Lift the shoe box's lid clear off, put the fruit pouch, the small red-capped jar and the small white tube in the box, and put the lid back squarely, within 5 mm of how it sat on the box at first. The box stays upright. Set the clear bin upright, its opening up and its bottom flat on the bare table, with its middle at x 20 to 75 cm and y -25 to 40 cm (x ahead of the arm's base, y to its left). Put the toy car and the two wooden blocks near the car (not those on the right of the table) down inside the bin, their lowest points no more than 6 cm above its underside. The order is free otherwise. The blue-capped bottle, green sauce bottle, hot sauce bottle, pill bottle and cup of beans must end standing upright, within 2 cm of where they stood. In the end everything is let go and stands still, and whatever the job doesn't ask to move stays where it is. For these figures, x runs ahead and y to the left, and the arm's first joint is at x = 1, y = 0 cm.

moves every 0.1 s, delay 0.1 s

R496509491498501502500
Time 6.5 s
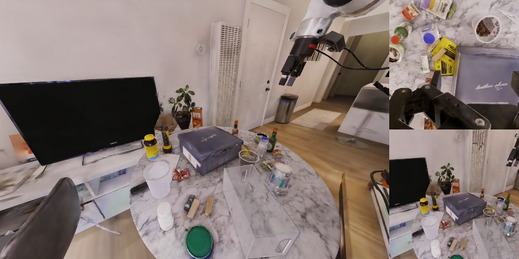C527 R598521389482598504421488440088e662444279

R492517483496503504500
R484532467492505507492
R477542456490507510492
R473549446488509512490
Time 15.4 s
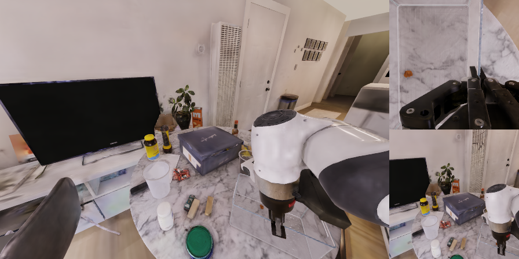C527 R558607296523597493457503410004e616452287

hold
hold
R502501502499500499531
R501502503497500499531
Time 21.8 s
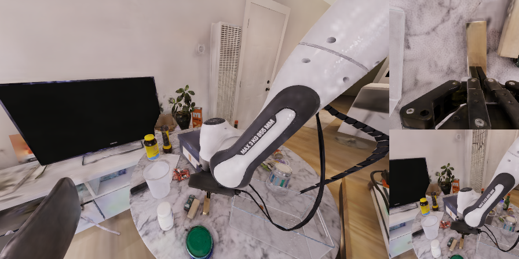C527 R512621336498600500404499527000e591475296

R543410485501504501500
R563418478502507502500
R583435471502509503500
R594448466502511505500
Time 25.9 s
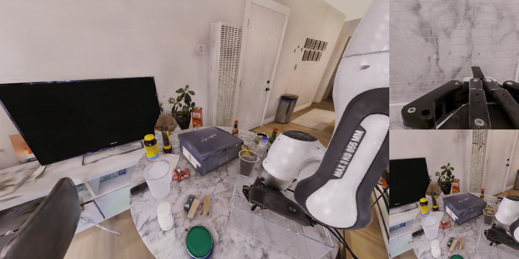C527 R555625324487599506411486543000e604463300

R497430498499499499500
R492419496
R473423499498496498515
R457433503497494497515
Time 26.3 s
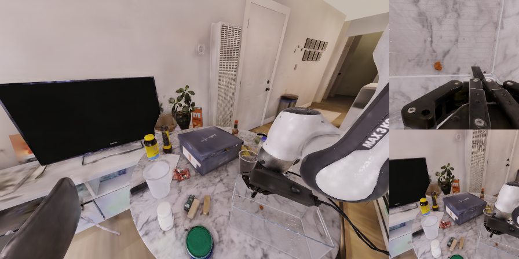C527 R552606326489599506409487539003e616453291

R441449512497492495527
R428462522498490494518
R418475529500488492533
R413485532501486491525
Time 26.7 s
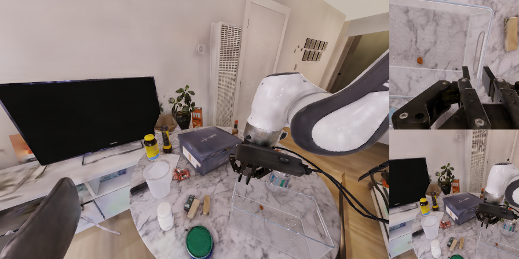C527 R537589328491600500405492530032e622450290

R418516532501487492524
R424543529501488492515
R444572521500492494505
R461590514501495495500
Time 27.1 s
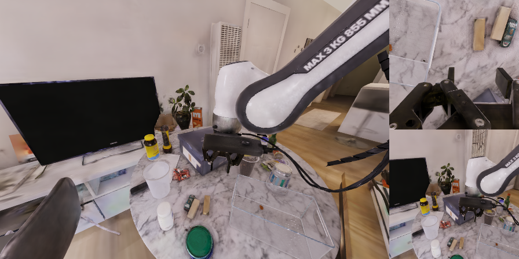C527 R518590335497600500402497518056e608458291

R475585508501498497500
R480571506
R482545505
R483524504
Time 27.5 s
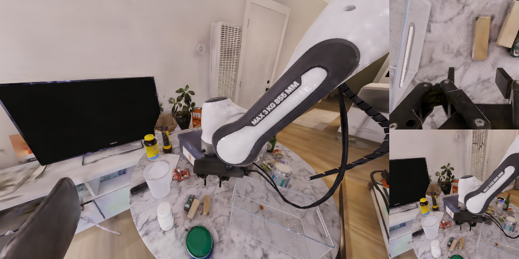C527 R516612336502600500401502517056e595469292

R484511504
R485506503
R487506502
R488507501
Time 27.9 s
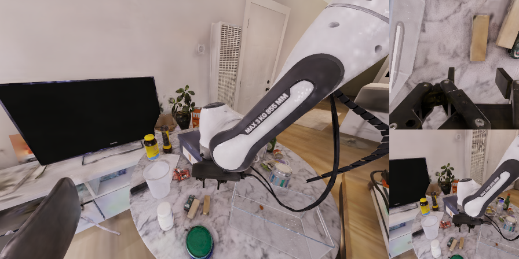C527 R514612337501600500401501517056e592472293

R490508501
R493508501
R496507502
R498504501
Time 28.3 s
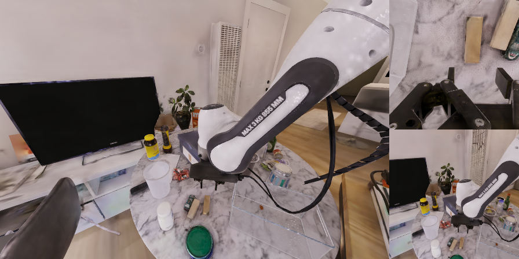C527 R512614337500600500401500517056e591473293

hold
R500498500
R501497500
R502497500
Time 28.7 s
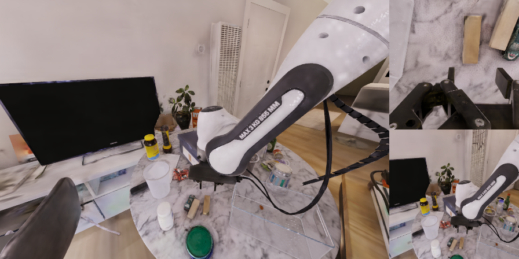C527 R511615337500600501401500517056e590474293

R502498499
R502498499
R502498499
R502498499
R502498499
R502498499
R502498499
R502498499
R503498499
R503499499
R503500499
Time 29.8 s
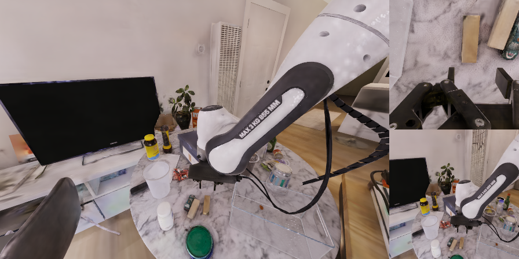C527 R511615337499600501401499517056e591474293

R503500499
hold
hold
hold
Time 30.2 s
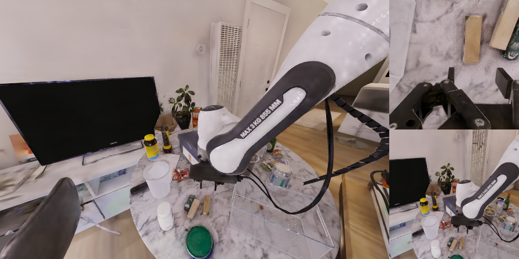C527 R512615337500600500401500517056e591474293

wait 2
R499510500
R499521500
R498530501
R497538502
R494538504
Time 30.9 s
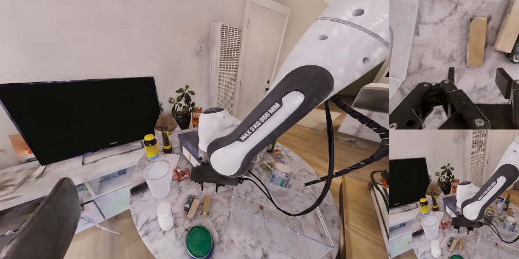C527 R514619336501600499401501517056e590476293

R492536505
R490532505
R488530505
R488523505
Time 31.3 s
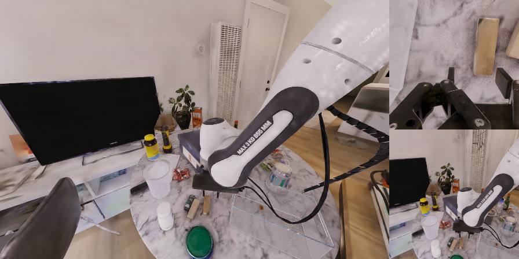C527 R515626336502600500401502517056e587480294

R488517505
R488512505
R488509505
R489508504
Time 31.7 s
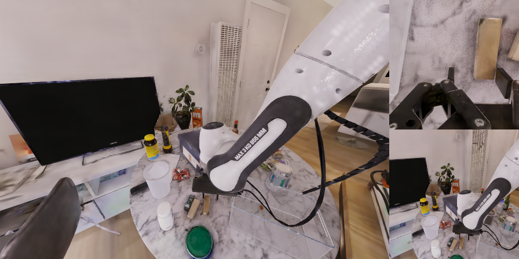C527 R514629336501600500401501517056e585482295

R491508504
R495507503
R497505502
R499502500
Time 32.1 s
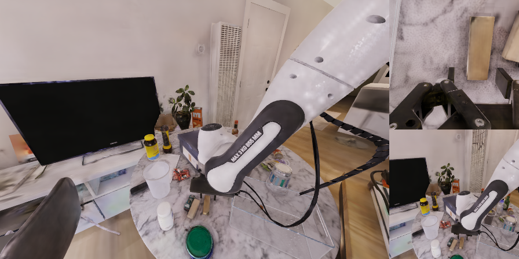C527 R512630337500600500401500517056e584484295

hold
R501497499
R501497499
R502497499
R502497499
R502497499
R502497499
R502497499
R502497499
R502498499
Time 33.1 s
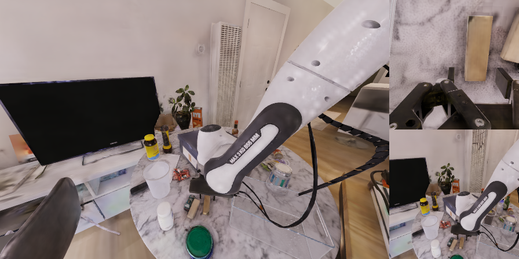C527 R511631338500600501401500517056e584485295

R502499499
R503499499
R503500499
R503500499
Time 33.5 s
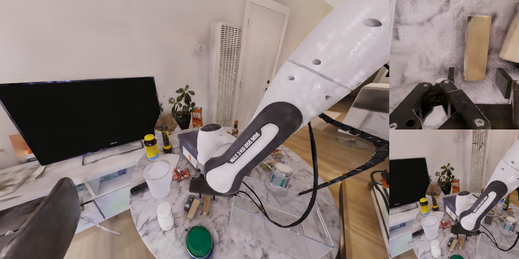C527 R511631338500600500401500517056e584484295

R502500499
hold
hold
hold
